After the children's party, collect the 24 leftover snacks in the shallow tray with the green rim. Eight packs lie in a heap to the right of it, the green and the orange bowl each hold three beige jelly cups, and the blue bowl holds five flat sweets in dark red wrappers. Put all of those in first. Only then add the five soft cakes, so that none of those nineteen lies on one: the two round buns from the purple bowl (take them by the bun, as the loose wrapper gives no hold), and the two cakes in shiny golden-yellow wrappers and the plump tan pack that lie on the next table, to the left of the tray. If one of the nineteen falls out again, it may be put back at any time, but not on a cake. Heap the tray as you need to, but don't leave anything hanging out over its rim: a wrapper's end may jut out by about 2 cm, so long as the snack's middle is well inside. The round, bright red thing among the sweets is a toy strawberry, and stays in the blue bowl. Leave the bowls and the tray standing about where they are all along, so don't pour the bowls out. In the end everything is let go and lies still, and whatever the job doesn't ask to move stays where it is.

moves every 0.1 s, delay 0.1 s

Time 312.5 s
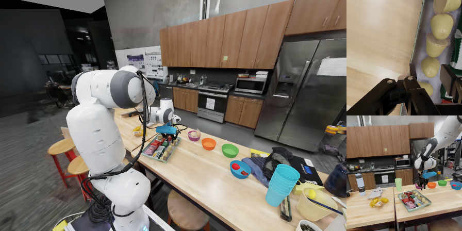C526 R489650434503600501404503528036e449522341

R535488478499492503500
R534488479499492503500
R535488480499492503505
R537487481500492503505
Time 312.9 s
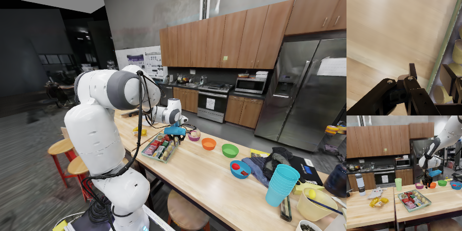C526 R500649428503600500403503523037e450522339

R536487483500492503500
R538486483500492503500
R538486484499491503500
R537487485499492503500
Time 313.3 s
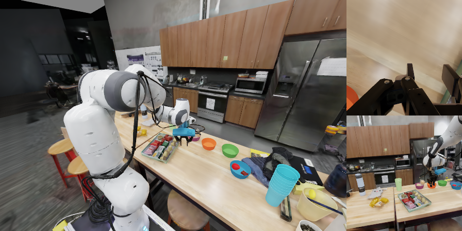C526 R514647421503600501401503516041e452522338

R538488486499491503500
R540490486499491503500
R540492487499491504500
R542493488499492504500
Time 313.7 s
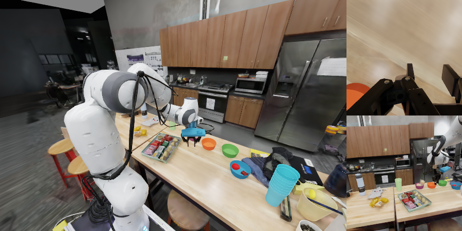C526 R526645415503600501400503509041e455522337

R543493488499492504500
R541493490500492504500
R541493490500492504500
R542493490500491504500
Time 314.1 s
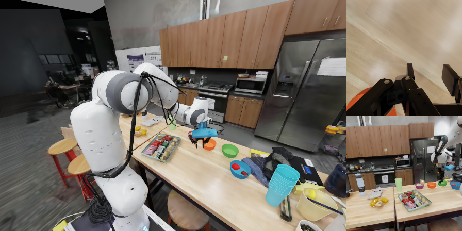C526 R539643409503600500400503503041e458523339

R540493491500491504500
R541493491500492504505
R542493491500492504505
R541493491501492504500
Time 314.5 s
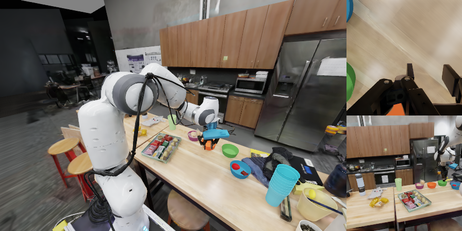C526 R551642404503600499400503496046e463525341

R543493491501491504500
R544493491501491504500
R542493492501492504500
R543493492501492504500
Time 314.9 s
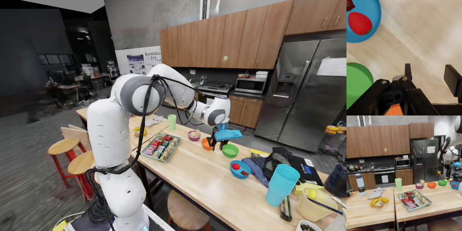C526 R564640398503600499401503490046e468527343

R544493492501491504500
R543493493501491504500
R544494493501491504500
R543496494501491504500
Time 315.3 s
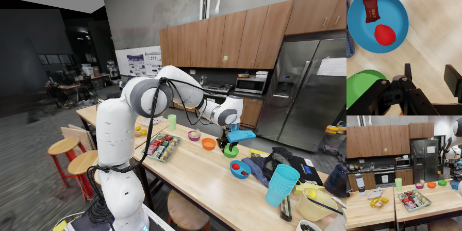C526 R575639393503600499401503484046e474529345

R541497495501492504500
R531498499501493503500
R525502502502494503500
R520504504502495503500
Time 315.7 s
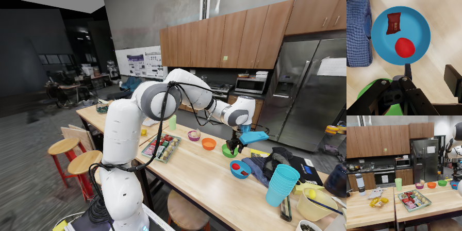C526 R586639389503600498402502479046e480533347

R517505504502495504500
R515505504502495504500
R512504504502496503500
R510502505502496503500
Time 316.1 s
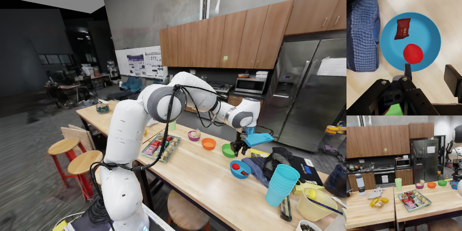C526 R592642387502600498403502476046e484536349

R509501506503496503500
R509501506503496503500
R509501506503496503500
R507500507502497503500
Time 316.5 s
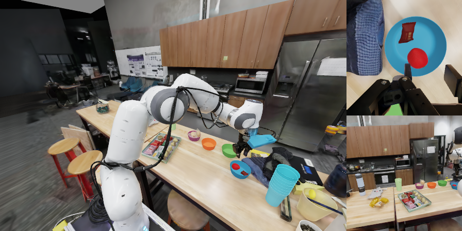C526 R594643386502600498403502475046e486537349

R504499508502497503500
R502498509502497503500
R501497509503497503500
R500496508503497503500
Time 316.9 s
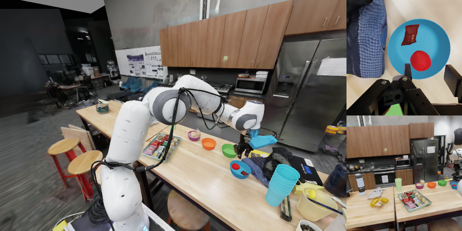C526 R595644386502600498403502475046e488539350

R500496508503497503500
R500496507502498502500
R501498504
R500500502
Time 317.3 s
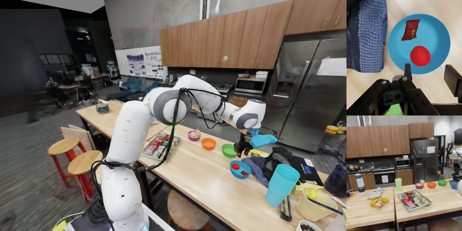C526 R595643387501600500404501473046e488539350

hold
hold
hold
hold
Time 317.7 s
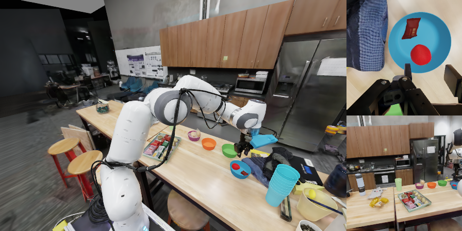C526 R596643388500600500404500472046e489540350

hold
R505509495500501500500
R510518490500502500500
R514528487500503500495
R518534486500503499495
R518538489500503499494
R515539493500503498500
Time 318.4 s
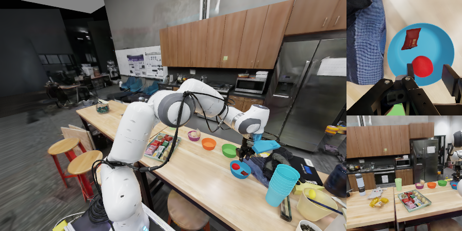C526 R598652383498600499403498475041e492543351

R512540498501502498500
R509540501
R507536503
R506532503
